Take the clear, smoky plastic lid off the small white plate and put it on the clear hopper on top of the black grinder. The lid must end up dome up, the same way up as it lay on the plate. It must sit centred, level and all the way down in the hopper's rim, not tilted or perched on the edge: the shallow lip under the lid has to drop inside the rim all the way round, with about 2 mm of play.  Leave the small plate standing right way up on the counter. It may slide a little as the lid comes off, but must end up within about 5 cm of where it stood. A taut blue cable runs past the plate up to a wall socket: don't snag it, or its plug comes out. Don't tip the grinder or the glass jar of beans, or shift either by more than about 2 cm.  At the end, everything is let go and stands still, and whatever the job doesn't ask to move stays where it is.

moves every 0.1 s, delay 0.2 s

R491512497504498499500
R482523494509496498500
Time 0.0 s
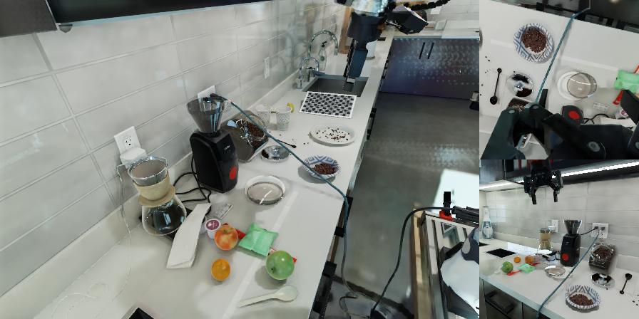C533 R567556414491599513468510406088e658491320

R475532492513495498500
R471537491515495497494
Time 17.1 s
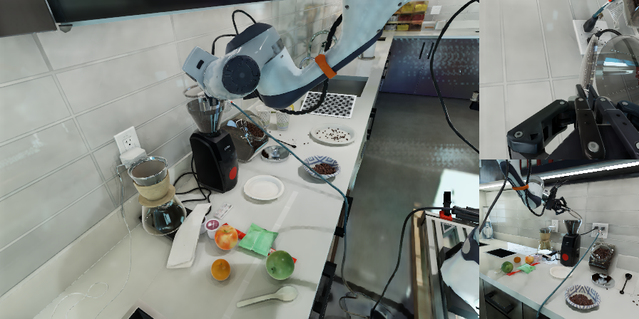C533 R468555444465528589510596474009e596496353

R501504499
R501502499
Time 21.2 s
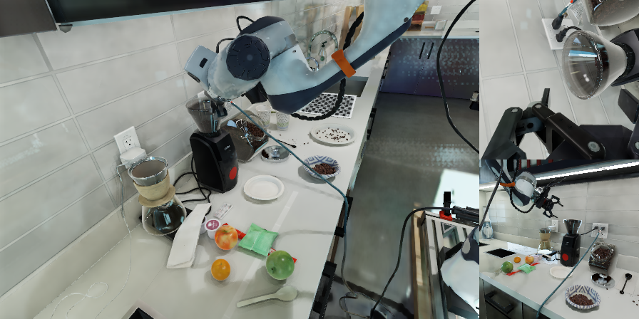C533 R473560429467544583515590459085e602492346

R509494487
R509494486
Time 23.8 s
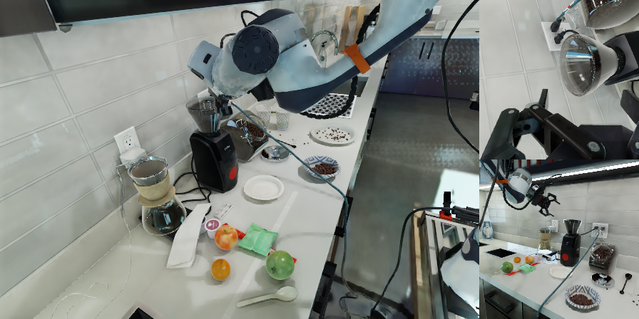C533 R477558424468545583517589458089e606490343

hold
hold
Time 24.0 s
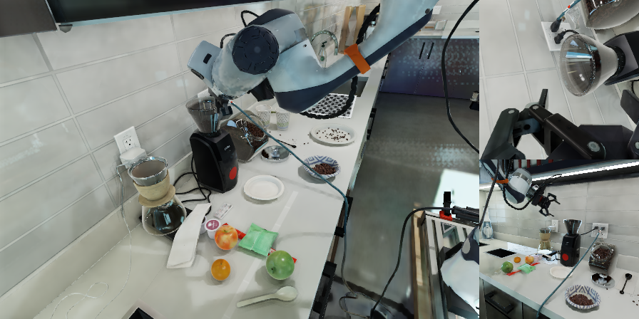C533 R477558424468545583517589458089e606490343

done
